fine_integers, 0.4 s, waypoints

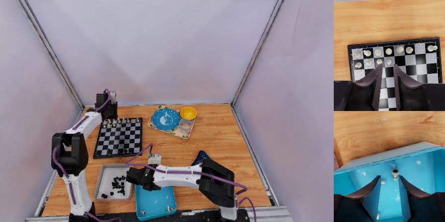R 162 32 45, 47 -3 -88, -10 -100 -2, 32. L 550 274 133, 74 -3 -67, -5 -100 -1, 20. Camera -108 -16 886, 67 -4 -74, -4 -100 1
16193,3247,4527,30375,-1541,7598,3224,55036,27432,13296,28545,-753,12772,1974

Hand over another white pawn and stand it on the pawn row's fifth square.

16543,2184,2644,29909,-1578,7916,3332,55040,27434,13301,28547,-760,12773,1992
